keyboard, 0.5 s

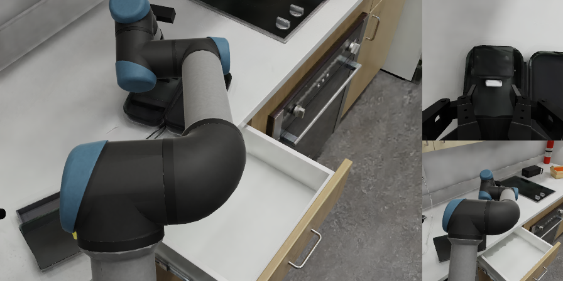R -126 876 964, 12 91 40, 96 0 -28, 46. Camera 952, 0 77 64, 100 0 0

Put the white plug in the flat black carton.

> d2 f17 w4
